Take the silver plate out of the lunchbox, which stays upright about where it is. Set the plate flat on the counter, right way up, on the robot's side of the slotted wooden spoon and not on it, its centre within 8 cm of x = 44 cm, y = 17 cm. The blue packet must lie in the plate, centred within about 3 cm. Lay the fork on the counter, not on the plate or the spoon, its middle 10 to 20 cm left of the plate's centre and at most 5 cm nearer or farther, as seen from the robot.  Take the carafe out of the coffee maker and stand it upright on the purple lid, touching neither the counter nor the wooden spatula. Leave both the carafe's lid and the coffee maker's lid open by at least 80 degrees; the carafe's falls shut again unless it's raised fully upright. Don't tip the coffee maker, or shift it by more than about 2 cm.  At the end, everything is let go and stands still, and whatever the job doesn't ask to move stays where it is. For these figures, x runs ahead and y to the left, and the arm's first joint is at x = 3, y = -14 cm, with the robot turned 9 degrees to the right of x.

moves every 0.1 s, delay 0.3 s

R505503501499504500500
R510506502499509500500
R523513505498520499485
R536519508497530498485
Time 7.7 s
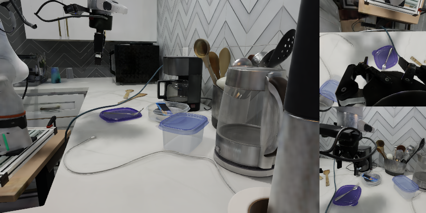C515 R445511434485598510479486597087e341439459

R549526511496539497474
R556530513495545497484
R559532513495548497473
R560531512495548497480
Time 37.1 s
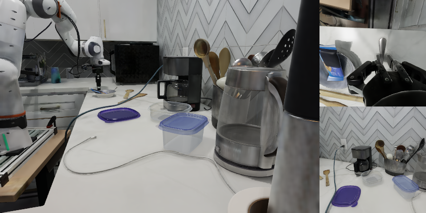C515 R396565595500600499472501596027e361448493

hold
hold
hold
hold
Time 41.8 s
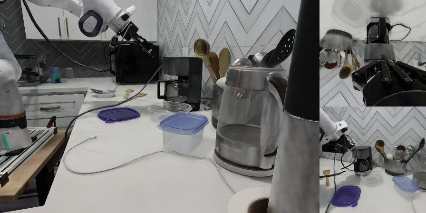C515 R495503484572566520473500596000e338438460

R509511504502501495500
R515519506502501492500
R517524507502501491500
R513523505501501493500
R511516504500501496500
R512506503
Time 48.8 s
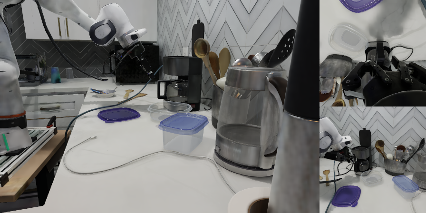C515 R493528487552585510482500598053e350440464

hold
hold
hold
R507506502
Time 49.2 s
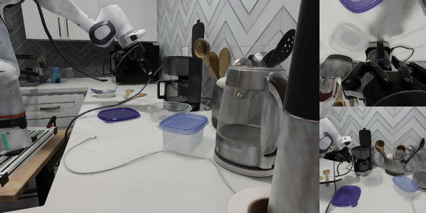C515 R492529487552585509482500598053e350440464

R514512503
R524521505
R533528507501499500500
R537527508
R538524508
R535517508
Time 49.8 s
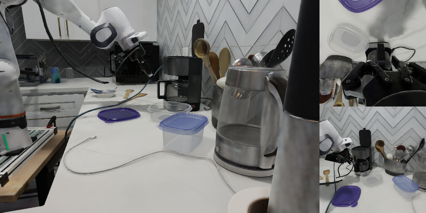C515 R494532487552585509483500599053e353440465

R531511508
R523504506
R516500504
R511498503
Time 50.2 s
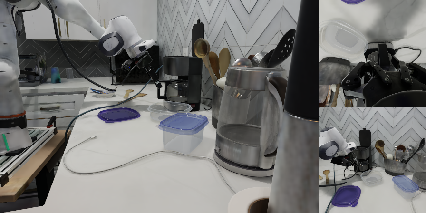C515 R502540488552585509483500599053e362443471

R508497503
R507497503
R507497503
R506498503
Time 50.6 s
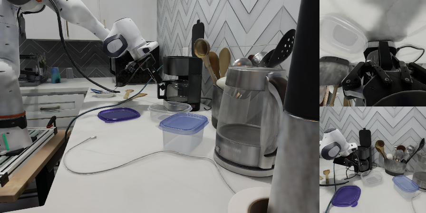C515 R505541489552585509483500599053e365444472

R504500502
R502501501
hold
hold
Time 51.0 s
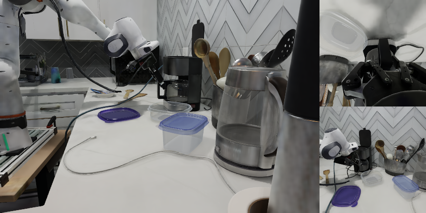C515 R506540489553584510482500598053e366445473

R498500500
R497499500
R497499500
R498499500
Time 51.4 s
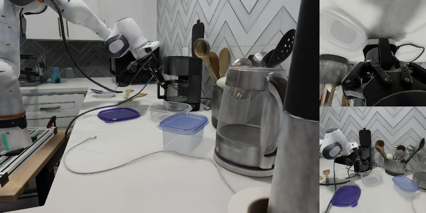C515 R507541490553584510481500598053e366445473

R498499500
R498499500
R498499500
R498499500500500500460
R498499500500500500460
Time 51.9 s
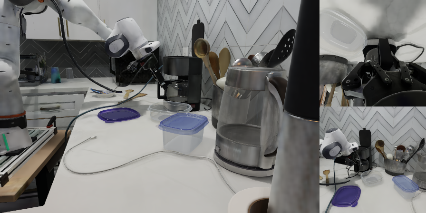C515 R507541490552585510481500598053e366445473

R498499500500500500460
R498499500500500500460
R498499500500500500468
R498499500500500500472
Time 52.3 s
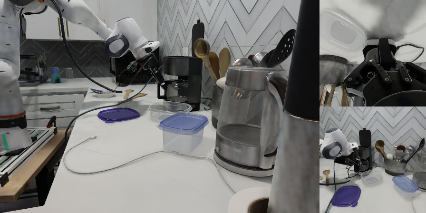C515 R507541490552585510481500598037e366445473

R498499500500500500472
R498499500500500500472
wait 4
R497495499
R494490499
R482490496
R470491494
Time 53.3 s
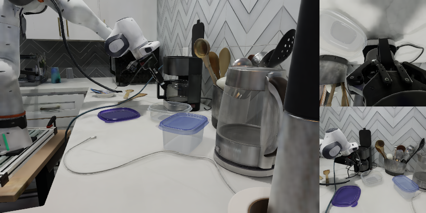C515 R507541490552585510481500598029e366445473

R455492490500500499490
R444493488500499499490
R434491485501497498490
R427489483502496497490
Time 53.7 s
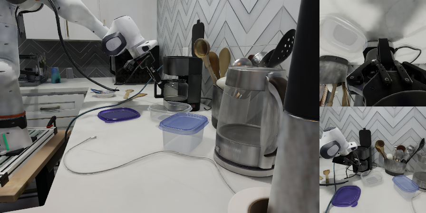C515 R502540489551586510480500598029e362443471

R430481476502489496490
R436474469502483496490
R447465460502473495490
R454460456503467497490
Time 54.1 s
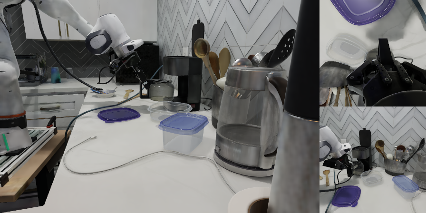C515 R484539485548587511477501597029e347440462

R455462454504464497490
R455466454505464497490
R456476458505469497490
R459484462504473496490
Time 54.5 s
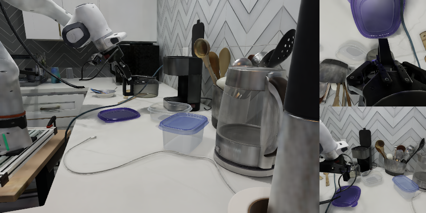C515 R467533471544587521454502589029e328441447

R471489472503481496490
R481492478501487496490
R493494487500493497490
R500495491499496497490
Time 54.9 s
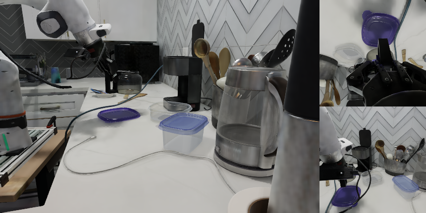C515 R453527457535586538429498570029e313447433

R505496493498498498490
R507497493
R507496493
R508496493
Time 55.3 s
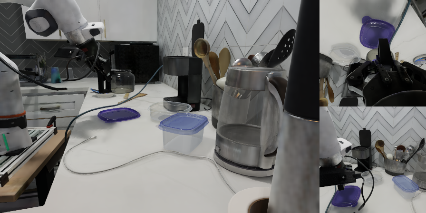C515 R448527455533585542423498564029e308451429

R508496493
R508496493
R507497494
R506499496
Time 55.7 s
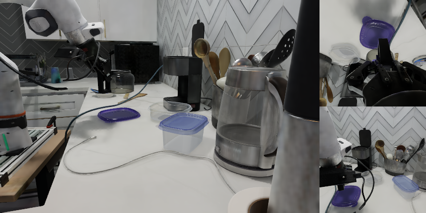C515 R447527454532585542422499563029e308451429

R504501499
R503501500
R503501501
R502500502
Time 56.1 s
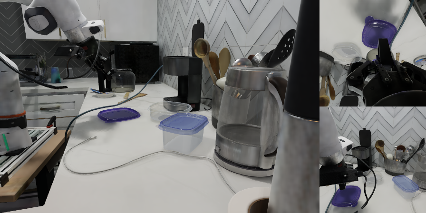C515 R449525453534585541423500563029e308451429

R502500502
hold
hold
hold
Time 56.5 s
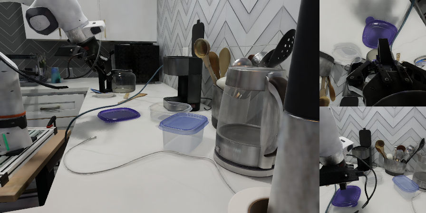C515 R449526453533585541423500563029e309450429

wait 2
R497506499
R495513498
R491530495
R486544493
R485552494
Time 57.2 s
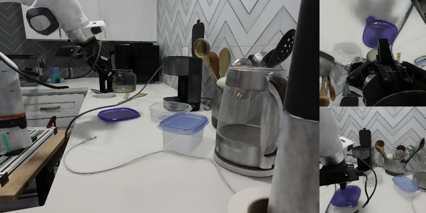C515 R450526452534585541423500564029e310450429

R485553495
R489545498
R493538500
R496529502
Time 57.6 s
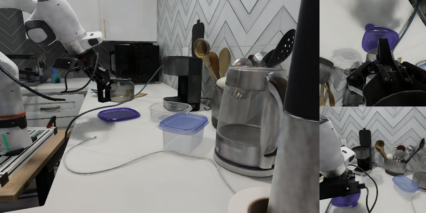C515 R447537450534585541423499564029e310451428

R497523503
R497515503
R497509503
R497505502
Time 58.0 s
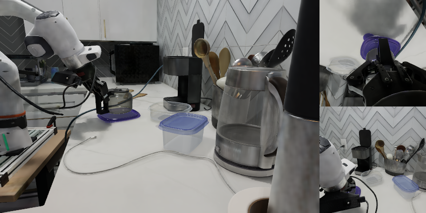C515 R446548449534585541423500564029e313450428

R497504502
R497503502501500499526
R498502502501500499526
R499500502501500500526
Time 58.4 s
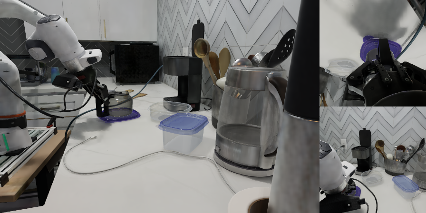C515 R445550449534585540423500564029e314450428

R498500502501500500517
R498500502501500500509
R498500502
R498501502
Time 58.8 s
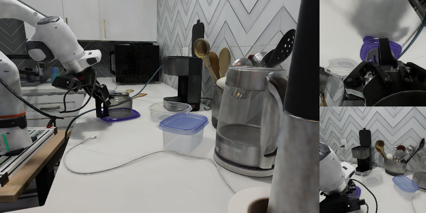C515 R445551449534585540423501564049e314450427

R498501501
hold
hold
hold
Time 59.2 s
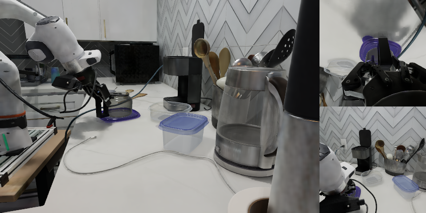C515 R445551450534585541423501564054e314450427

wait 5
R498491498500501501500
R497481497500502501500
R496465495498507503511
R494452496497511506511
R497450500494522510516
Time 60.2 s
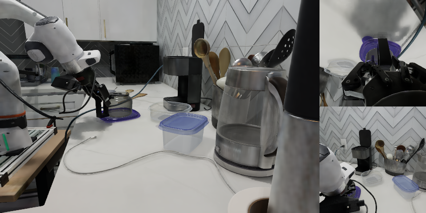C515 R445550449535584541423501564054e313450428

R501454503492531514508
R504463507488540518514
R507470508486545522506
R511478507485548524512
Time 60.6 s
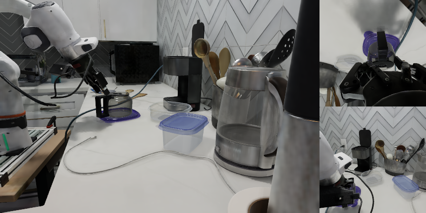C515 R445538449538586535432500574069e307449434

R514484506484549524506
R518492505483551524508
R521498505483553524500
R523506506483553524500
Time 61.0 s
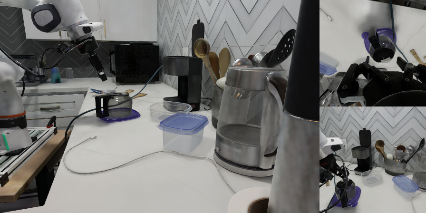C515 R445527454533594512468498595082e307445449

R526512508483553523500
R526515507484548521500
R525515506484543519500
R522511502487533515500
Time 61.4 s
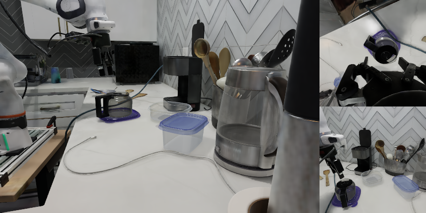C515 R448526458512599490517508598087e321440460

R518506499489524511500
R512500497491515507500
R507496496492510505500
R503494496493506503500
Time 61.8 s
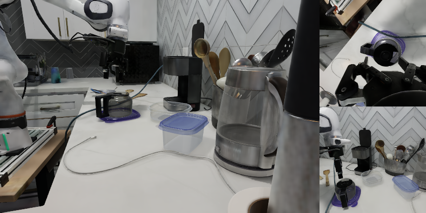C515 R452531462489597480549522584087e342439465

R502494496494505503500
R501495496494504502500
R501495497494504503500
R501497498495503502500
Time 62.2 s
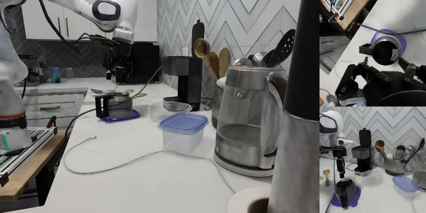C515 R454532462485597479555526580087e348439466

R502499499497502502500
R502501499
hold
hold
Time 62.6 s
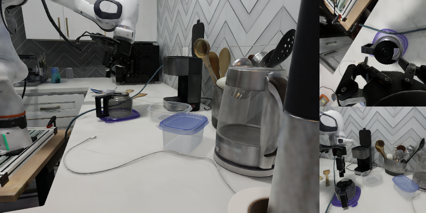C515 R454530461482595476557530577087e350440466

hold
R499499501
R498499501
R498499501
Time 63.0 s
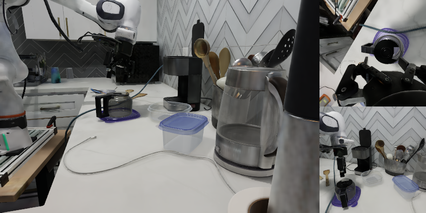C515 R455531461481595475557531576087e351440466

R498499501
R498499501
R497506499500498499500
R496514498
R495521497500496499500
R495527496500496499500
R497527497500496498500
R499524498501496498500
R502521499501497498500
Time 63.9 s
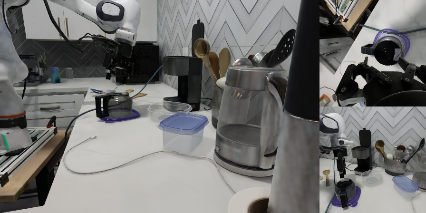C515 R454533460480595474556532576087e351440466

R503518500501497498500
R505518500501498498500
R506518501501498497500
R505519500500498498500
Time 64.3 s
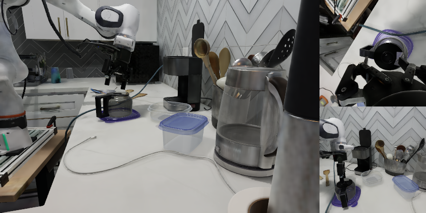C515 R453538460480594474555533577087e352440466

R504519499
R502520497499498499500
R501520495498499499500
R501518496
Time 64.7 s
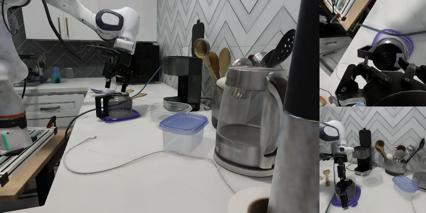C515 R453541460480594474554533577087e353440466

R502515498
R503512499
R504509500
R504508500501500497500
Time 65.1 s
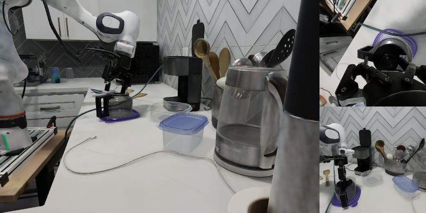C515 R452544459479594472553535577087e354440467

R503507500
R501505500
R501502499
hold
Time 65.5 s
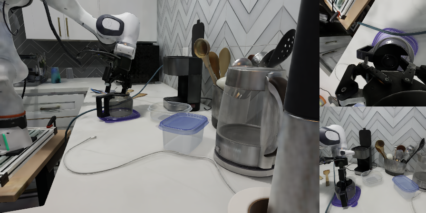C515 R453546459480594472553534577087e354441467

hold
hold
hold
hold
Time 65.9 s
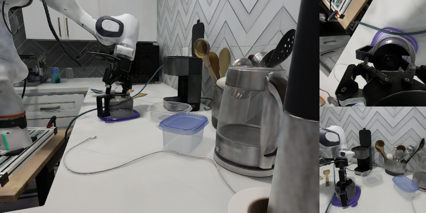C515 R453547459481594472554533577087e354441467

hold
R499497500496500503500
R498494499492500505500
R498491499488500508500
R498490500486500511500
R501489502485500512500
R502489502485500512500
R503490502485501512500
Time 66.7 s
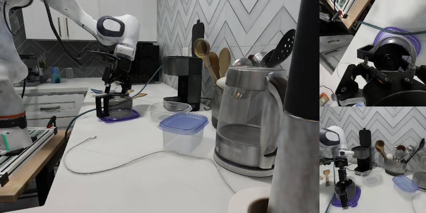C515 R452546458479592467553539575087e355441467

R503490502484501512500
R503490502484501513500
R503490502483501513500
R503490502483501513500
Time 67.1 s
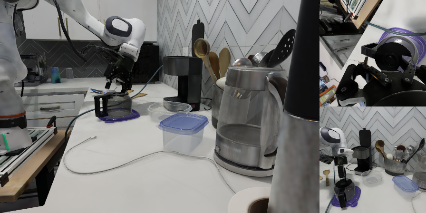C515 R452543458471584455548554570087e361443469

R503491502484501513500
R502486502486502511500
R502482501489502509500
R501477500492501506500
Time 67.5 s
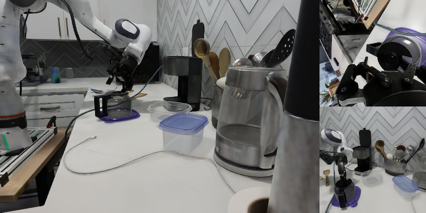C515 R452540457463573443542568561087e369446472

R500473499495501504500
R496468496498501502500
R492465493500500501500
R485464486505500499500
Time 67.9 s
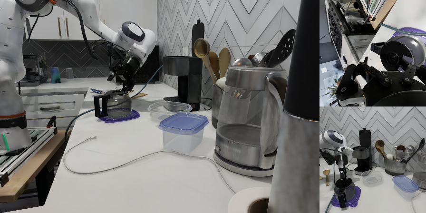C515 R452537457458565437537576553087e374449474

R480463480508499497500
R473468474510499496500
R469476473512499495500
R468486476512499495500
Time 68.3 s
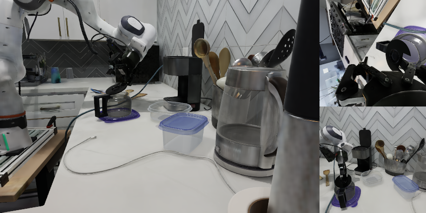C515 R452530455458566437539575553087e371447473

R469492480511498496500
R476498489509498498500
R482501497507498499500
R489503503505498500500
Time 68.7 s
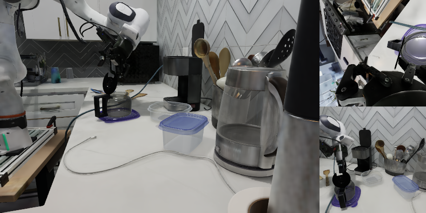C515 R446522446461572442544569558087e360442469

R493504505505498500500
R494503506504499501500
R495502506504499501500
R495500504503499501500
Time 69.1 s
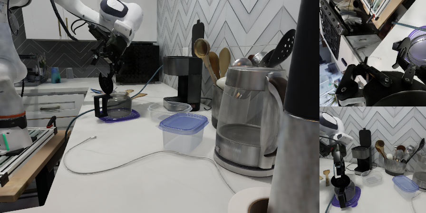C515 R443521442463575444545566560087e353440467

R497499502
R498499501
hold
hold
